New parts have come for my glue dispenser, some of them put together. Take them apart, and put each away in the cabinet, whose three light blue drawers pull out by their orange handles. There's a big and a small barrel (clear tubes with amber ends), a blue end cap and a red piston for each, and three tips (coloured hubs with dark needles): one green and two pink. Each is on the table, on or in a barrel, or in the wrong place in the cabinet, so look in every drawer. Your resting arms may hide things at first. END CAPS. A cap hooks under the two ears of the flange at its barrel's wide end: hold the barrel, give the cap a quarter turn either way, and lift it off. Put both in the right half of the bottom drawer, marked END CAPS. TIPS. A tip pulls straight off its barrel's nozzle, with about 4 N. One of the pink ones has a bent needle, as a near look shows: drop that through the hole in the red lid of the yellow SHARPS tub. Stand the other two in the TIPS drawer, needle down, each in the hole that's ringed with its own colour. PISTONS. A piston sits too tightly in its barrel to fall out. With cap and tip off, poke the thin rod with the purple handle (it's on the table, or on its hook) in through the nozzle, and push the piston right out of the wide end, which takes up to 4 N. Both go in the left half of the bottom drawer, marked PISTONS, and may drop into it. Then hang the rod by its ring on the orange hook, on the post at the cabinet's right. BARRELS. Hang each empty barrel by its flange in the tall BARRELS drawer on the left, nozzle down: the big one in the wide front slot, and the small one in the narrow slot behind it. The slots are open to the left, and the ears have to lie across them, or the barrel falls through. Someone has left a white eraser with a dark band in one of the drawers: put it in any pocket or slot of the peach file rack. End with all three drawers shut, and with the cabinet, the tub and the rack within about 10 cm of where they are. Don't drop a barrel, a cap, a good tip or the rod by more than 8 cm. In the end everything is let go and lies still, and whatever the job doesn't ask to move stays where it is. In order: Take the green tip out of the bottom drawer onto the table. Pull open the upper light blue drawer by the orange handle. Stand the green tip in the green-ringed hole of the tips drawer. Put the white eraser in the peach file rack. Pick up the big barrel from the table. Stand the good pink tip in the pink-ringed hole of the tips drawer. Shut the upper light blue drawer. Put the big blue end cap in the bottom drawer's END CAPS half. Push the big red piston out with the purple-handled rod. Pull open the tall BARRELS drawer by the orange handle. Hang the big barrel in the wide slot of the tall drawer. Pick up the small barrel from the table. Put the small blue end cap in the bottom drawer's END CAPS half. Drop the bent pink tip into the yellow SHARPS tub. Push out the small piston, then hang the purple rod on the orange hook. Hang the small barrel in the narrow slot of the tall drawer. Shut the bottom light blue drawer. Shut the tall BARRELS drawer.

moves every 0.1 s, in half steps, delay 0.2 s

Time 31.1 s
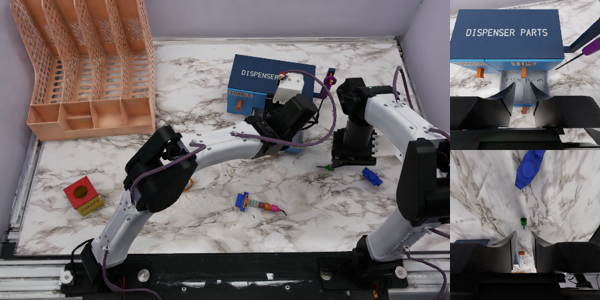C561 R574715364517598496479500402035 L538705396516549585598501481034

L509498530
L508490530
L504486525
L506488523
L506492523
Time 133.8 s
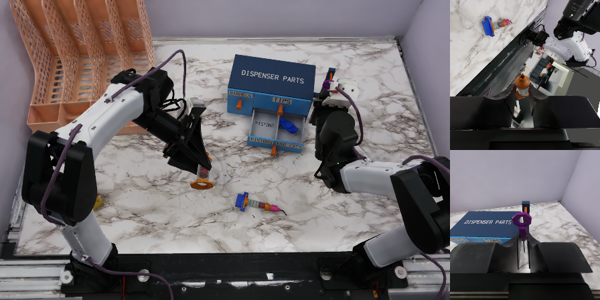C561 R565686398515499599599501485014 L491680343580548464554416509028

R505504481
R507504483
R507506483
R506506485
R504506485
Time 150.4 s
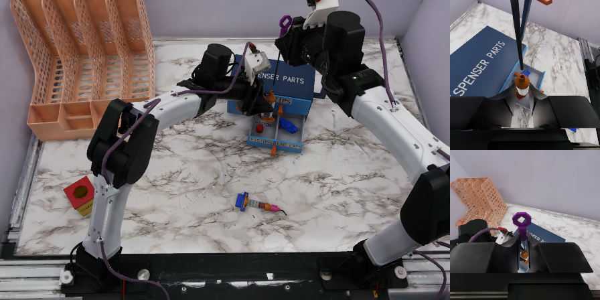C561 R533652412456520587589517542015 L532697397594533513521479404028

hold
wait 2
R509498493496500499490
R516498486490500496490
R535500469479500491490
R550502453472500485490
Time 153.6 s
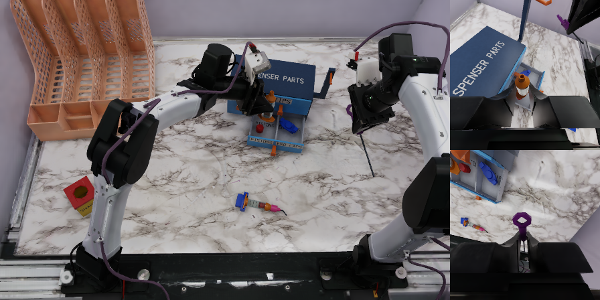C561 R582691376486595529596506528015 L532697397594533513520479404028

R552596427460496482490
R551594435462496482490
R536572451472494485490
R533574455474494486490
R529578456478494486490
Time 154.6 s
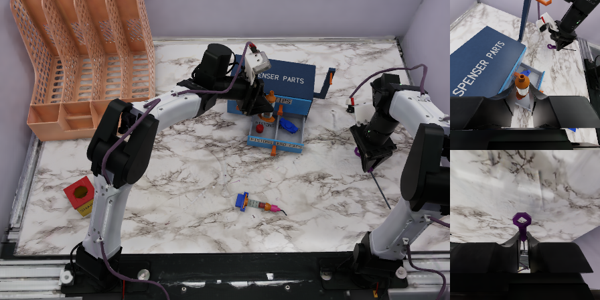C561 R595720364498600501596501527015 L532697397594533513520479404028

R506530473491498494490
R505520470488498496490
R503514466486498496490
R502514462486498498490
R502512462486498498520
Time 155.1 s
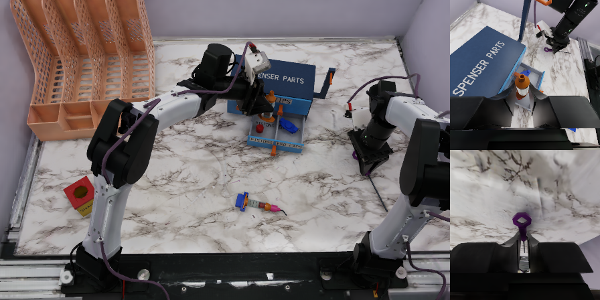C561 R595725365499600503596500528015 L532697397594533513520479404028

R502512462486498498520
R502510464486498498518
R502506474490498498500
R501502482492498499500
R500500488
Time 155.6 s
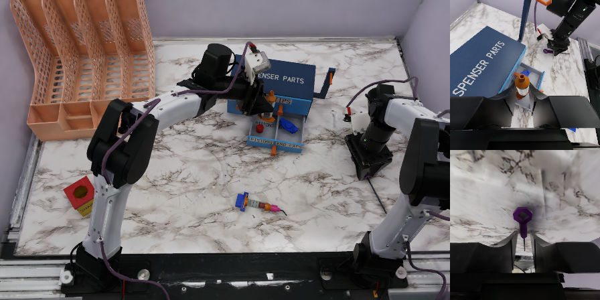C561 R596727363500600500596500528033 L532697397594533513520479404028

R499498492
R499492496
R498486498
R500466502
R499446506
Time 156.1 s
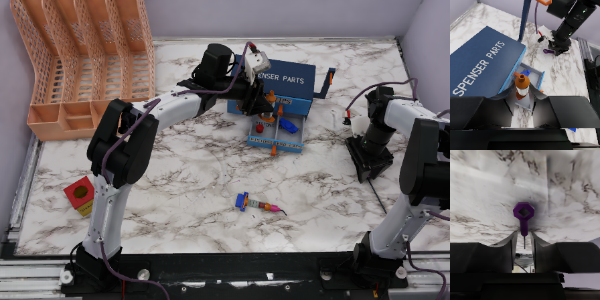C561 R596727360500600497596501529033 L532697397594533513520479404028

R500436512
R501430518510500498500
R501442518510500498500
R502458514510500500500
R499470516508500499500
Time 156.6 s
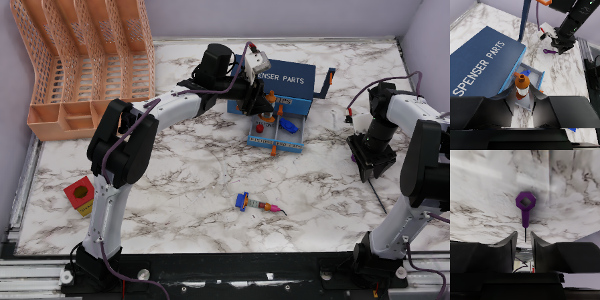C561 R596722359500600493596502529033 L532697397594533513520479404028

R499476516510500500500
R501476518510500500500
R501476520512500500500
R501478520510500500500
R499484516508500499500
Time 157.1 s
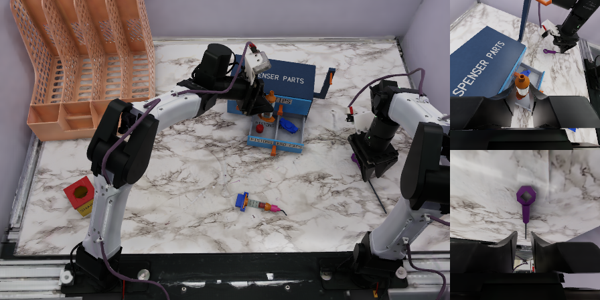C561 R596719359500600493596502529033 L532697397594533513520479404028

R499494508
hold
R498504500
hold
hold
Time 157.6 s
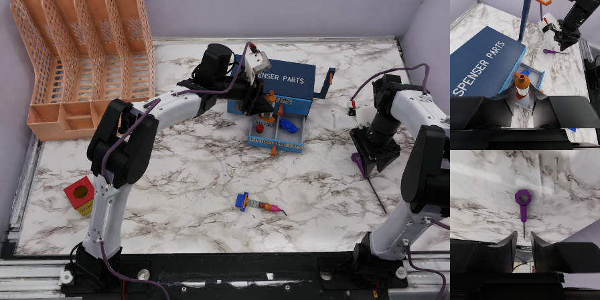C561 R596717361501600497596500529033 L532697397594533513520479404028

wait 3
R486488496506502501500 L492496501
R475474492510506500500 L484492499
R455454487520510501500 L470486499
R438442480526512502500 L460478496
R429440475526514504500 L450472496
R422448480525518506500 L438474494
R419458487523520506500 L433484489
R416466491523522506500 L431498485
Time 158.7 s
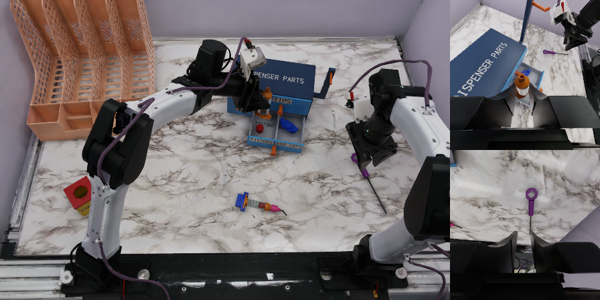C561 R588705360502599514596494526033 L528693398594532514521478405028

R415474501523524506500 L426508484497504504490
R417480511526526504500 L422514484497504504490
R420484522530526503500 L420514483499506504490
R419488536532528503500 L416516483499506504490
R420490546536528504500 L414516480499506504490
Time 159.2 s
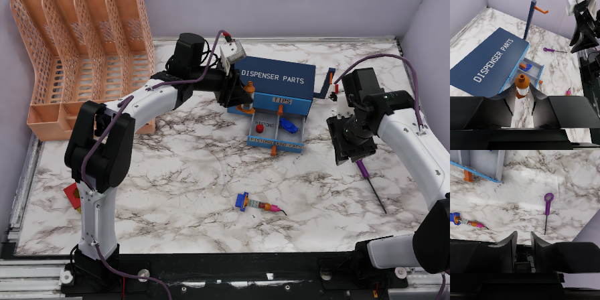C561 R571697359499596529598495519033 L516689399594531515522479405028

R421490554538530504500 L412520478498506502490
R446492548532526503500 L435522476498506502490
R445496556532526503500 L437530476498508502490
R439500563532524501500 L437538474498508502490
R424500571536524502500 L425544474498508502490
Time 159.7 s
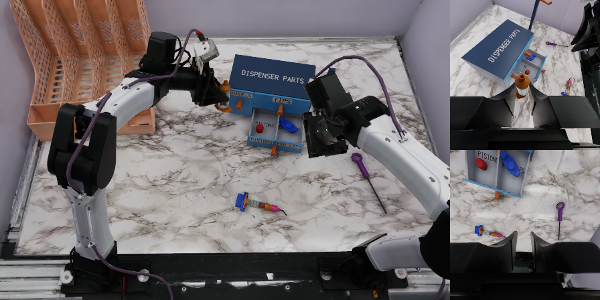C561 R556694363500590543599495510033 L501689400593532516524480405028

R435496563530518503500 L437536476496506501490
R438492571534522505500 L449532478498506500490
R437490577536522506500 L466528474498508500490
R422494583540522504500 L470530471496508499490
R435496567532516505500 L476528472496508499490
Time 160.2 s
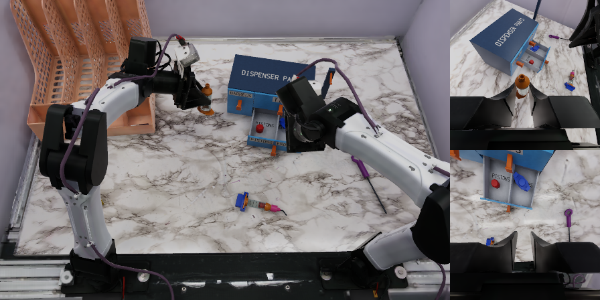C561 R546696369505585553600493502033 L490694400593533517524480405028

R439498569534518505500 L480524475494506499490
R440498576535518508500 L486522475494506499490
R424500585538518506500 L492520474494506499490
R437500569532514505500 L494520475494506499490
R440502572529516507500 L494518477494504499490
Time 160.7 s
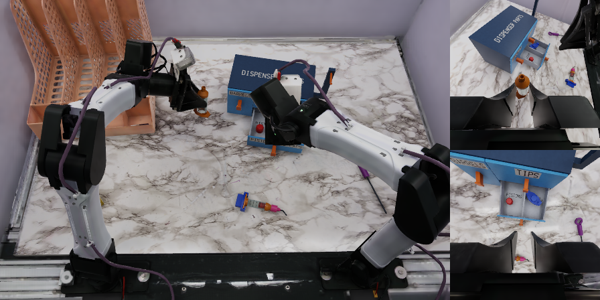C561 R534699377508577563600493495033 L488695400593533515522482404028

R442502574531516507500 L493516479494504499490
R430504584535518508500 L494508487
R441506568530514505500 L497498495
R448508559528512504500 L500494498
R457500556525512506500 L502496500
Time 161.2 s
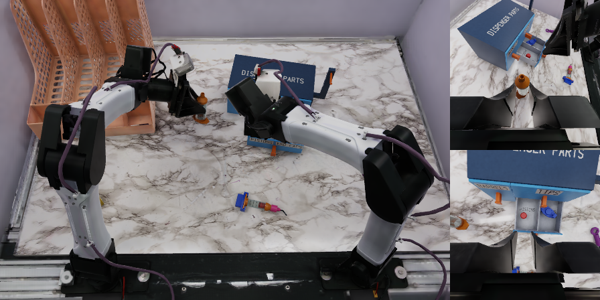C561 R523703387511570570599495490033 L487698397594533512520478404028

R456496560527514506500
R457500556525512506500
R463502545521510505500
R470498538519510505500
R472494534517510505500
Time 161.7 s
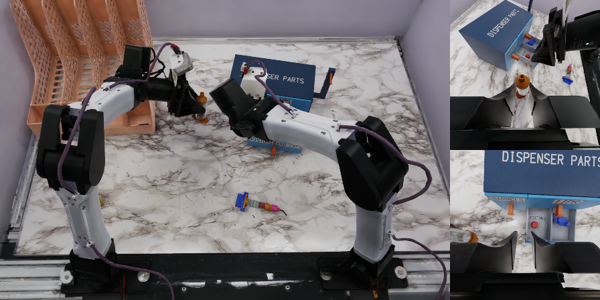C561 R516706394513565575599496486033 L487697396594533512520479404028

R475492532517508505500
R475496530517508505500
R477500529516508502500
R477500529516508502500
R480496525516508502500
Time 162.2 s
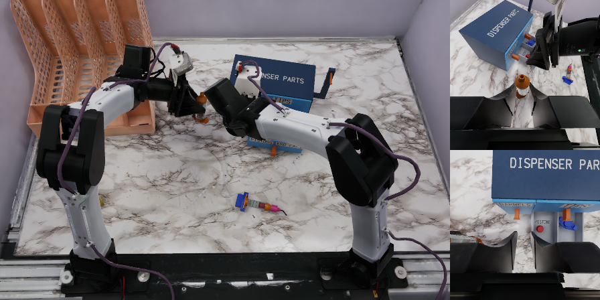C561 R513707398513562577599498485033 L487697396594533512520479404028

R485494520514506504500
R487492518514506504500
R487492516512506504500
R489492517512506504500
R489492517512506504500
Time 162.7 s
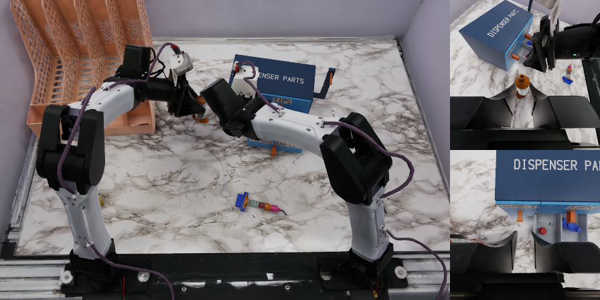C561 R512708399514561578599498484033 L487697396594533512520479404028

R492494513510506502500
R494496509506504501500
R497498506
hold
hold
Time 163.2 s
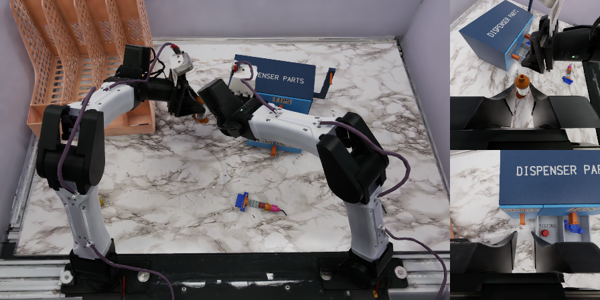C561 R511707401515558580598500482033 L487697396594533512520479404028

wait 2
R501504506
R504506513
R504510523
R508512528
R508512528
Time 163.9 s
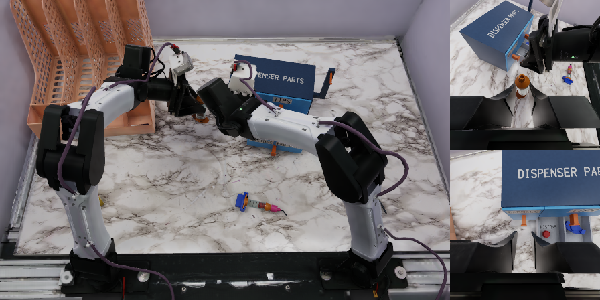C561 R510707402515557581598500481033 L487697397594532512520479404028

R512510528
R510508524
R505508521
R503508521
R503510521
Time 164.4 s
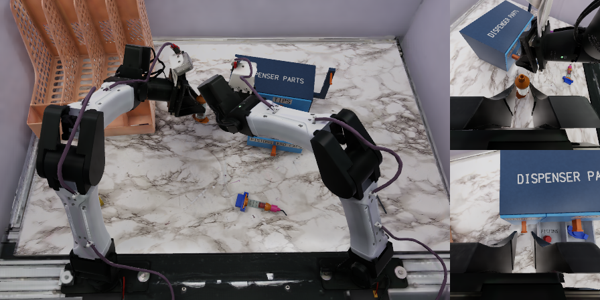C561 R511709406517556581598500480033 L487697397594532512520479404028

R503508517
R504508511496496501500
R501506504496496501500
R499506504496496501500
R499506504496496501500
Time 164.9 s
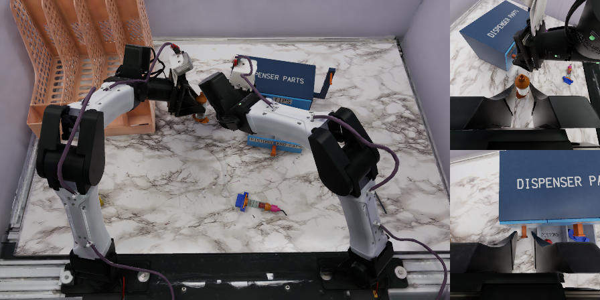C561 R511709408517556581598500479033 L487697397594532512520479404028

R499506504496496501500
R502506502496496501500
R504504503
hold
hold
hold
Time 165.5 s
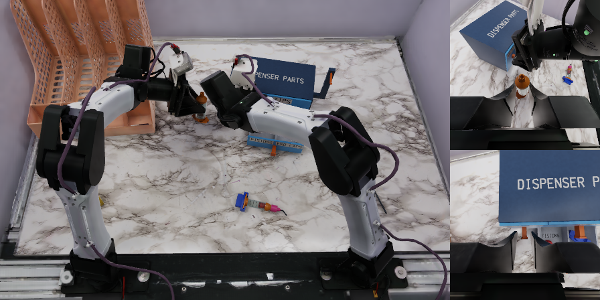C561 R511710409516557581598500481033 L487697397594532512520479404028

hold
R500500498500500500467
R500500498500500500467
R500500498500500500479
R496500499500500502488
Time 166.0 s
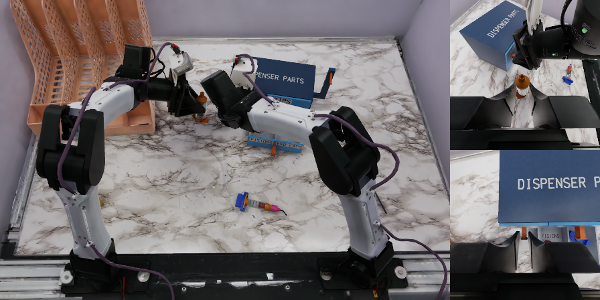C561 R511710409516557580598500481018 L487697397594532512520479404028

R496500499500500502487
R496500499500500502487
R495500493
R494500489
R492500472
R494500459
R490502436
R485502413
R483502402
R483502402
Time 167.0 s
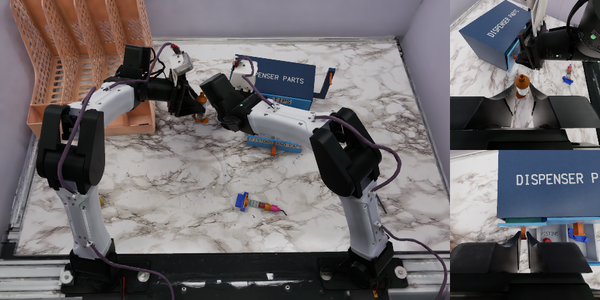C561 R511710406516557581598500481014 L487697397594532512520479404028

R488502423
R489502429
R490500434
R490502434
R491500440
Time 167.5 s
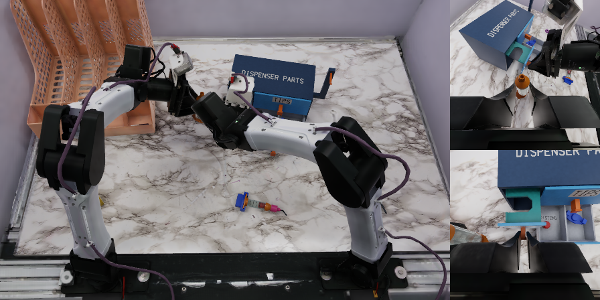C561 R509710394517557581598499480014 L487697397594533512520479404028

R492500446
R493500452
R493500452
R493500454
R495500457
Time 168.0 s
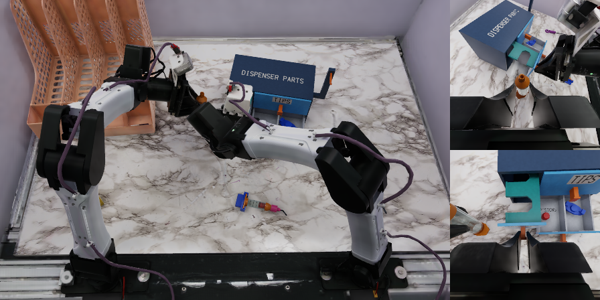C561 R508710388517557581598499480014 L487697397594533512520479404028

R495500457
R495500457
R496500463
R497500467
R496500473
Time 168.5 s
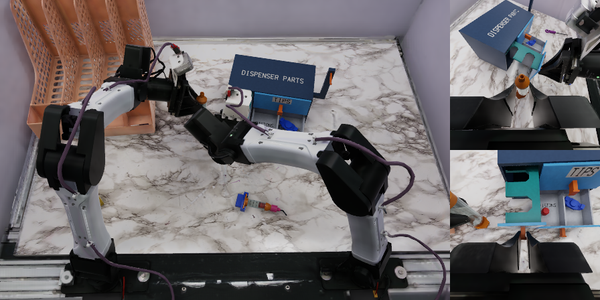C561 R507710384517557581598499480014 L487697397594533512520479404028

R498500473
R498500475
R498500475
R497500477
R500500486
R501500494
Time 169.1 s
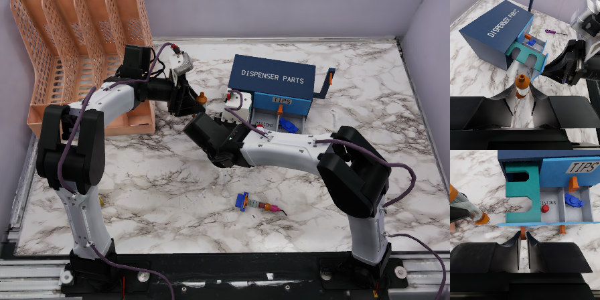C561 R506710382517557581598499480014 L487697397594533512520479404028

hold
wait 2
R502500500500498500514
R502500500500498500505
hold
R503494507
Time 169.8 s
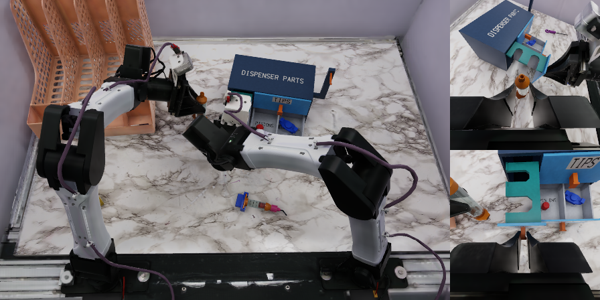C561 R506710380516558580598500481018 L487697397594533512520479404028

R502490510504502499500
R504490511506502499500
R505490509505502497500
R505490509505502497517
R507492507505502497517
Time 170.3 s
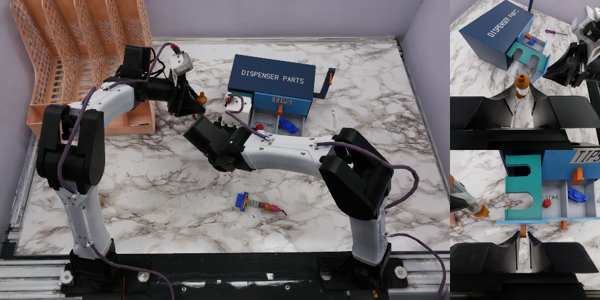C561 R506711380514559579598501482019 L487697397594533512520479404028

R507492507505502497513
R505492507
R503494505
R502496502
hold
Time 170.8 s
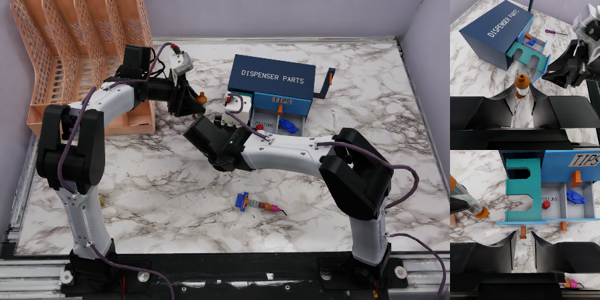C561 R506710380515558580598500482035 L487697397594533512520479404028

R497492491
R495484481
R493466467502502502514 L500492500494498499490
R492450450501502504514 L500484500486494498490
R495444455503502509510 L498470498472490498490
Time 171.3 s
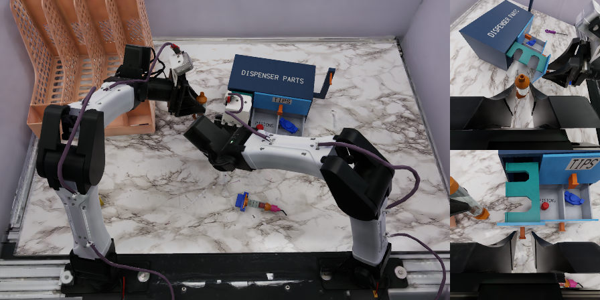C561 R506709380516557581598500481037 L487697397594532512520479404028

R501446466506504513500 L499460496458486495490
R511458481508506515500 L499454492450484494490
R514472486510506516500 L498456490444482493490
R515486484508504513500 L500464486440480493490
R513494484508504513500 L501466484438480492490
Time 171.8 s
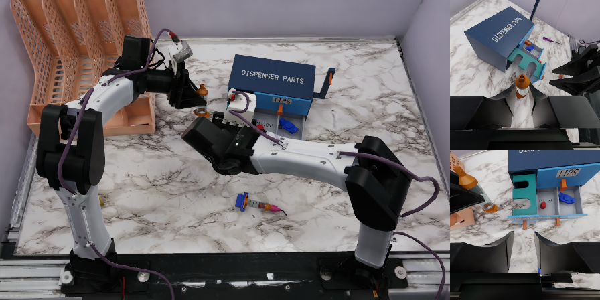C561 R506697375512553584598509481048 L488690398594532513524465410027

R506492487510502516500 L509466481440480493490
R506488487511502518500 L518462478440480493490
R504488488511502518500 L530460474443480491490
R502486488511502520500 L537454469445480491490
R502488490511502520500 L546452465451482490490
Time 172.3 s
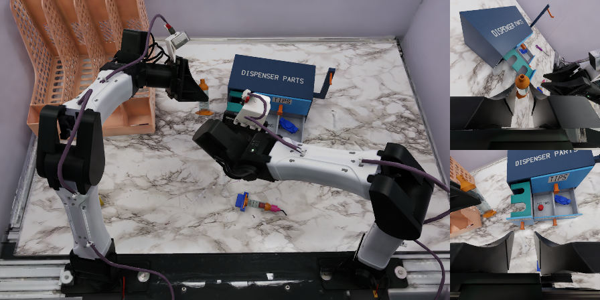C561 R509693373509549587596518480048 L489685397594532513532436430027

R504494488511502520500 L546448465455482489490
R504494488511502520500 L540448466461482490490
R502494490511502520500 L533452469465482490490
R500492490511502520500 L529462470469484491490
R500494490511502520500 L527468472471486491490
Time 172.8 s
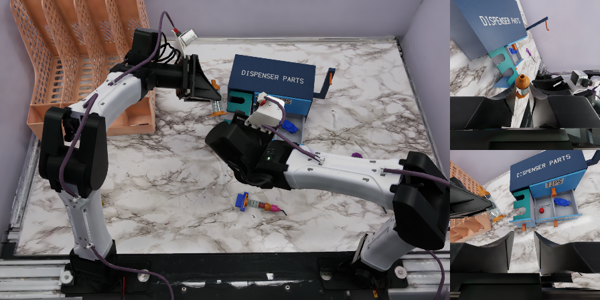C561 R512688371505542591593530480048 L497681394594532512534416457027

R500496490513502522500 L524472473475488492490
R502496488513502522500 L524472475477488490490
R502496490513502522500 L522472475481490491490
R500494490513502522500 L520472475483490491490
R500494490512500524500 L520470475485490492490
